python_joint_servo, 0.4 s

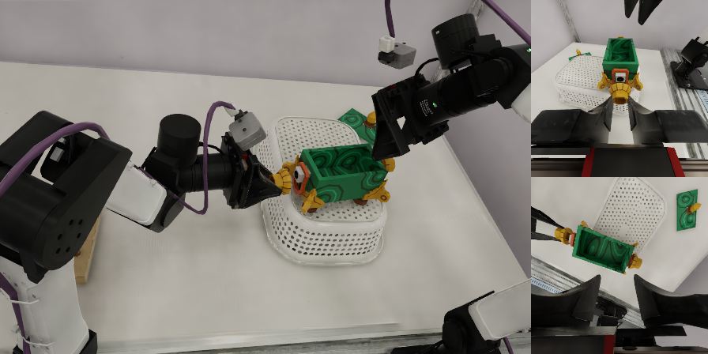R joints 17 75 83 -63 -8 -10, 279 -196 246, 49 29 -82, 51 -86 -1, 67. L joints -33 93 36 52 46 2, 275 -15 155, 19 -98 -5, -98 -19 4, 29. Camera -249 190 731, 66 -24 -71, -15 -97 19
right.servo_j([0.302, 1.314, 1.447, -1.101, -0.135, -0.180])
right.gripper.move(0.067)
left.servo_j([-0.569, 1.616, 0.623, 0.904, 0.810, 0.030])
left.gripper.move(0.029)

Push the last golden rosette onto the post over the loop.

left.servo_j([-0.575, 1.610, 0.637, 0.944, 0.814, 0.023])
left.gripper.move(0.000)
